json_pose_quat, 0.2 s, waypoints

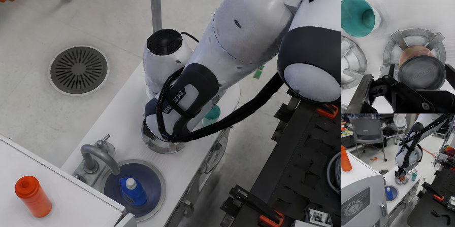R 607 0 57, 0 0 -100, 0 100 0, 82. Camera 298 439 1103, 26 -39 -88, -83 -56 0
{"arm": {"position": [0.607, 0.000, 0.057], "rotation": [0.001, 0.000, 1.000, -0.001], "gripper": 0.082}}

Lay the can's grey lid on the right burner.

{"arm": {"position": [0.608, -0.002, 0.078], "rotation": [-0.003, 0.000, 1.000, 0.000]}}
